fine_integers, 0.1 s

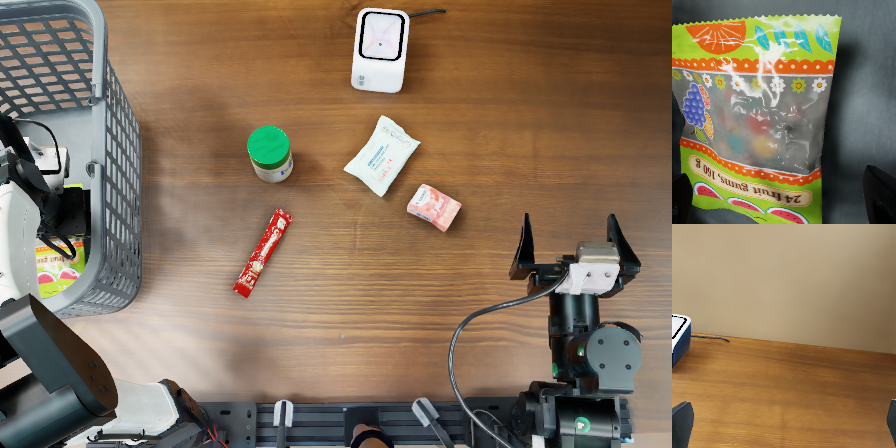R 244 -272 200, 100 -8 1, -8 -98 17, 101. L 286 442 107, 13 27 -95, 11 -96 -26, 81. Camera 30 29 904, 30 0 -95, -2 -100 -1
24444,-27160,20012,20978,893,20951,10140,28641,44224,10691,-28629,-1402,-2035,8122

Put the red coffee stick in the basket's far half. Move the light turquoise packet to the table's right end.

24443,-27178,20030,20969,879,20956,10140,28996,44217,11904,-28536,-1342,-2434,8120
